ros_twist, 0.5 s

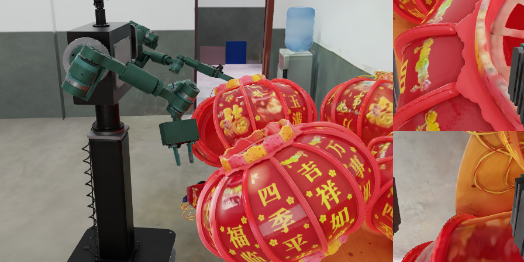R 302 -136 209, 23 -39 -89, 82 57 -4, 51. L 457 506 397, 90 -31 -30, -23 -94 25, 50. Camera 520 -1777 943, -10 93 -34, 99 10 0

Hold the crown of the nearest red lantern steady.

right_twist: {linear: {x: 0.003, y: 0.041, z: -0.024}, angular: {x: -0.05, y: 0.00, z: 0.27}}
right_gripper: {position: 0.050}
left_twist: {linear: {x: 0.016, y: -0.013, z: 0.009}, angular: {x: -0.07, y: 0.01, z: -0.03}}
left_gripper: {position: 0.050}
